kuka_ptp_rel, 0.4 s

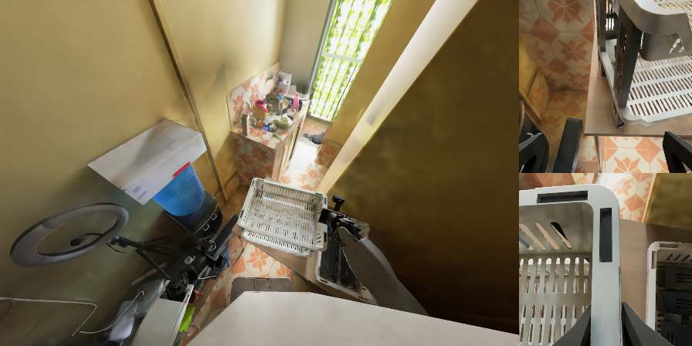R joints 21 -30 9 119 -64 -37 -47, 442 -283 294, 63 -8 -77, -26 -96 -11, 21. L joints -47 19 4 -117 6 4 22, 302 231 259, 78 -43 -45, -48 -88 0, 89. Torso joints -30. Base. Camera 160 58 993, 60 -1 -80, 1 -100 2

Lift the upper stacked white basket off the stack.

R: PTP_REL {A1 -0.02, A2 0.20, A3 -0.06, A4 0.09, A5 0.17, A6 -0.02, A7 0.29}
R: GRIP(49.6)
